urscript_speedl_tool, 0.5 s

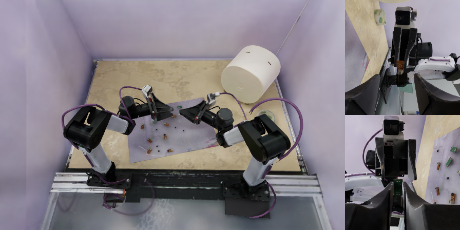R 25 752 436, -83 -2 56, 7 99 14, 12. L -34 754 441, 96 3 28, 6 -99 -11, 53. Camera 915, -3 87 48, 100 3 0

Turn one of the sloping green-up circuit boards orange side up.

speedl(in_tool([-0.003, -0.001, 0.007, 0.00, 0.02, 0.03]), a=5) # right
rq_move(255) # right
speedl(in_tool([-0.011, 0.002, 0.031, -0.01, 0.00, -0.01]), a=5) # left
rq_move(98) # left
